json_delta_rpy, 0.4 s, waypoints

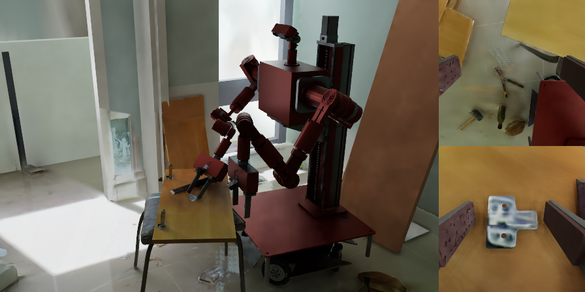R 472 74 44, 64 24 -73, 34 -94 0, 64. L 401 411 128, 3 0 -100, 2 -100 0, 94. Camera 942 1677 863, -32 -88 -34, -94 34 0

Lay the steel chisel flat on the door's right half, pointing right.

{"right": {"position": {"x": -10.2, "y": -24.1, "z": 64.5}, "rotation": {"roll": -2.6, "pitch": 7.7, "yaw": -2.9}}, "left": {"position": {"x": -1.7, "y": -1.0, "z": -1.0}, "rotation": {"roll": -0.1, "pitch": 0.0, "yaw": -0.1}}}
